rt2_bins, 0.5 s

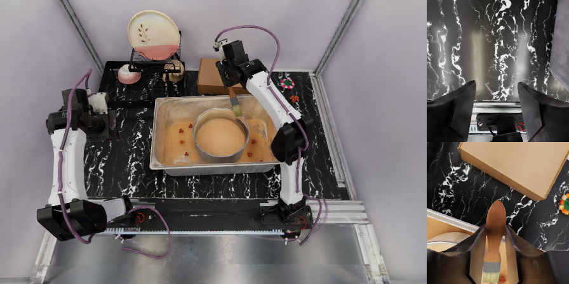R 491 -90 232, 71 20 -67, 39 -91 14, 23. L 243 343 215, 49 -2 -87, 3 -100 3, 54. Camera -176 -18 937, 48 -1 -88, -2 -100 0

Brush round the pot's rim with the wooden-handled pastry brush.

0 125 129 128 128 129 129 255 128 128 128 128 128 128 96
